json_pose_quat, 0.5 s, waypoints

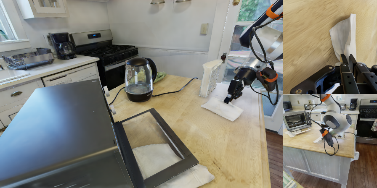R 484 -168 36, 10 74 -67, 9 66 74, 9. Camera 299 476 383, 70 -54 -46, -63 -77 -5
{"arm": {"position": [0.484, -0.168, 0.036], "rotation": [0.029, 0.062, 0.911, 0.406], "gripper": 0.009}}

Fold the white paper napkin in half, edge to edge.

{"arm": {"position": [0.482, -0.167, 0.038], "gripper": 0.030}}
